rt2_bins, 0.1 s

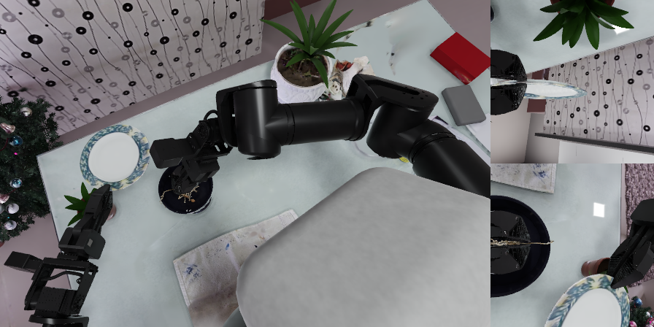R 360 177 166, -9 61 -79, 99 14 0, 2. L 408 334 194, 87 -40 -30, 27 -12 95, 3. Camera 152 62 858, 29 -10 -95, -34 -94 0

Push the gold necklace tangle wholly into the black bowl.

0 128 126 131 128 128 128 255 128 128 128 128 128 128 255
